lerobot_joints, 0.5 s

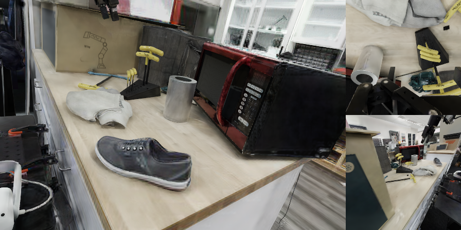R joints 1 -40 10 -148 3 129 8, 425 76 301, 37 -1 -93, 1 100 -1, 87. Camera 144 -657 307, 61 70 -38, 79 -59 18
{"j1.pos": 1.1, "j2.pos": -40.4, "j3.pos": 9.8, "j4.pos": -147.7, "j5.pos": 2.9, "j6.pos": 129.5, "j7.pos": 8.2, "grip.pos": 99}

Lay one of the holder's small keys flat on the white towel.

{"j1.pos": -0.8, "j2.pos": -31.0, "j3.pos": 15.1, "j4.pos": -146.4, "j5.pos": 3.6, "j6.pos": 132.1, "j7.pos": 15.9, "grip.pos": 99}
